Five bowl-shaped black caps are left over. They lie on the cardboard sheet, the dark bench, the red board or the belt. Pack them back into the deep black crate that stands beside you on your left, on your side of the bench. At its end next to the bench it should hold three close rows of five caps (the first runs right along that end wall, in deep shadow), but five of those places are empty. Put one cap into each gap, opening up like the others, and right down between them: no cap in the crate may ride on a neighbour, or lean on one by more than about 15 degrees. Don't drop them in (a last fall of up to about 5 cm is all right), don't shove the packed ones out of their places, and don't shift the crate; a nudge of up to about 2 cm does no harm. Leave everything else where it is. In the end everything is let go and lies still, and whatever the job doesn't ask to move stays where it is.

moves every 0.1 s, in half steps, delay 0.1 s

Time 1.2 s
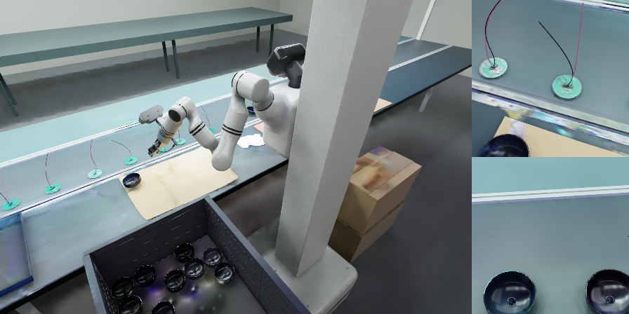C537 R558679620466573559587500550026e606647533 L408669474448580530551501586026e483641435

R504544493491516495500e513498506 L487524476493468486500
R511526499497510495500 L485524474493468486500
R504506501 L485522474493468486500
Re528492516 L485522471493468486500
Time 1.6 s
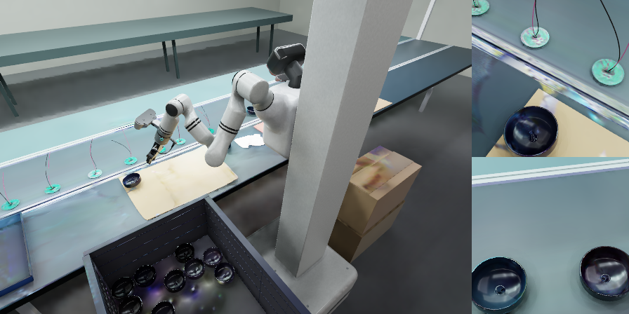C537 R558684619472576558590500543026e607647534 L406674468452587514528500596026e478640439

Re539490522 L485520474496468486500
R507500504 L490510487498482493500e479484487
R506500502 L492508488498484493500e478482479
Re533488520 L490514478497480492500
